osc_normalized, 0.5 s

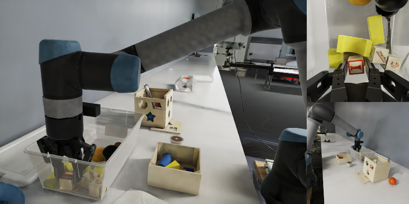R 579 274 47, 0 0 -100, -100 -5 0, 36. Camera 302 620 361, 23 -93 -29, -96 -26 7

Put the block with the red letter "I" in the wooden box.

[0.024, -0.003, 0.135, -0.001, 0.004, 0.001, 0.99]
